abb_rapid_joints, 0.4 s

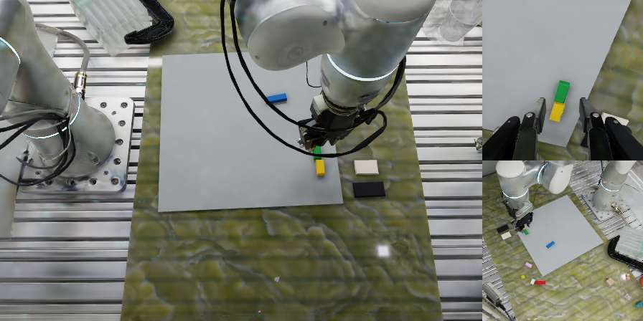R joints -5 -25 14 124 -12 58 -92, 516 -24 53, -1 -1 -100, 94 33 -1, 38. Camera 356 -357 827, 0 36 -93, 100 0 -1
MoveAbsJ [-4.6,-24.8,13.7,124.4,-11.5,57.9,-92.1], vmax, fine, tool0;
g_MoveTo 38.5;

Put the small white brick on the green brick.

MoveAbsJ [-3.6,-25.4,14.1,123.2,-12.0,57.5,-91.4], vmax, fine, tool0;
g_MoveTo 38.1;
